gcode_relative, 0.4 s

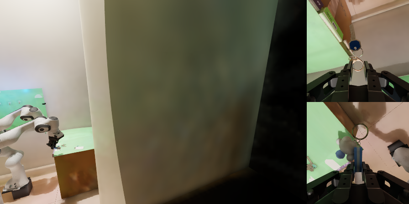R 451 -120 703, -17 22 -96, -62 -78 -7, 13. L 329 280 782, 10 57 -82, -95 29 8, 22. Camera 803 -1714 1476, 41 88 -24, 91 -42 0

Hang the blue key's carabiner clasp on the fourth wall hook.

T1 G91 G1 X0.0 Y0.0 Z0.0 A0.0 B0.0 C0.0 S0.1
T2 G91 G1 X-31.4 Y20.0 Z30.0 A6.5 B-2.0 C1.4 S0.1
